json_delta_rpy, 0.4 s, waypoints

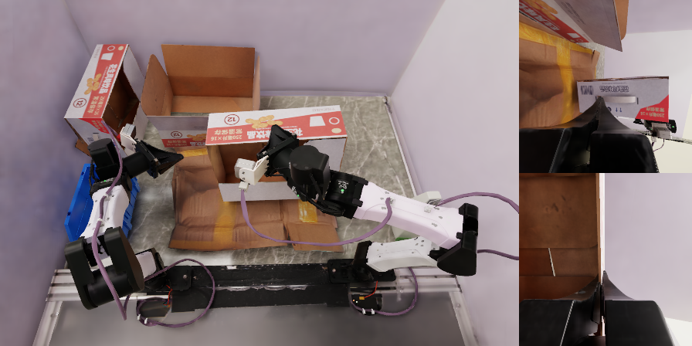R 262 -29 366, 84 52 -15, 12 9 99, 3. L 297 232 214, 65 -73 -22, 3 -26 97, 0. Camera -191 45 943, 50 -6 -86, -5 -100 4

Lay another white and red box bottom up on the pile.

{"right": {"position": {"x": 7.7, "y": 31.1, "z": -13.7}, "rotation": {"roll": 4.4, "pitch": -2.6, "yaw": 3.3}, "grip": 0.00}, "left": {"position": {"x": -0.2, "y": -0.1, "z": -0.1}}}
